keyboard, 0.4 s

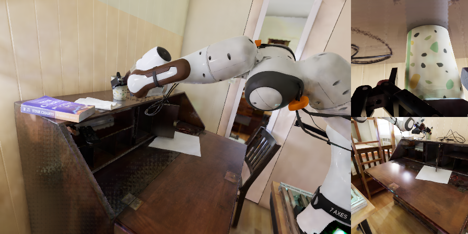R -249 198 867, -60 58 55, -68 0 -74, 87. Camera 505, 6 33 94, 99 -17 0

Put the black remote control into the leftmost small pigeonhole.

> d31 f2 s28
